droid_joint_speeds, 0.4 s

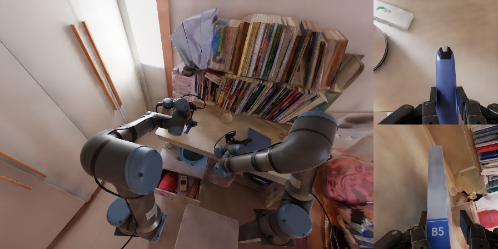R joints -39 -113 -127 -78 24 69, 509 -351 69, 52 -81 -28, -15 -41 90, 43. L joints -105 -101 -109 -38 88 4, 556 92 173, 35 -13 -93, -35 -94 0, 27. Camera -122 73 941, 67 4 -75, 5 -100 0

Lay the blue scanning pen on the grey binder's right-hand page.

[-0.03, -0.02, -0.21, 1.13, 0.16, -0.32, 0.39, -0.02, -0.01, 0.00, 0.01, -0.01, -0.02, 1.00]
